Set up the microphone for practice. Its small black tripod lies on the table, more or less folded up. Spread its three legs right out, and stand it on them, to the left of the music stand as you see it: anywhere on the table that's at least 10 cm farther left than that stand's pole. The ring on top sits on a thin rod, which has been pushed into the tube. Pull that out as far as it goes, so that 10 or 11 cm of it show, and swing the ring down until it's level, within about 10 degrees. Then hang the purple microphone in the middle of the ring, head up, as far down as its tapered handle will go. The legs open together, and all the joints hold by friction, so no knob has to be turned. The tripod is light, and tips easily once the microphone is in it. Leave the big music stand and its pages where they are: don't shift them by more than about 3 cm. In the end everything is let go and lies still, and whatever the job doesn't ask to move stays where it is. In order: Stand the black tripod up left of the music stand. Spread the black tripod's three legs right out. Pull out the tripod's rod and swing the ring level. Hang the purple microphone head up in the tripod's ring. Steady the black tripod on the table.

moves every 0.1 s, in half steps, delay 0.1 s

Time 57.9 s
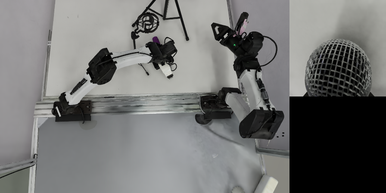C577 R582684377449520584434428477075 L530744358526593526413534464061

L500502502
hold
hold
hold
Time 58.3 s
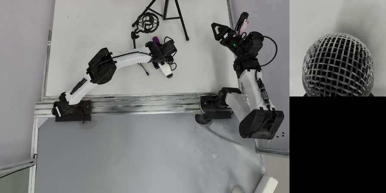C577 R582684377449520584434429477075 L529744359526593527413534464061

L500502496500500500460
L500502498500500500460
L500500496500500500460
L498500496498500500460
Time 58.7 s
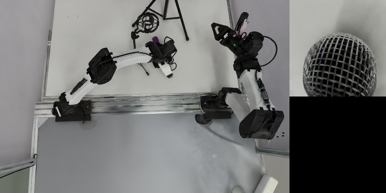C577 R582684377449520584434429477075 L530745359526593527413535464041

L498500496498500500460
L498500496498500500460
L501490490
L501478484496498498490
L506450468492494492490
L507424454491490487490
L507390442485484479490
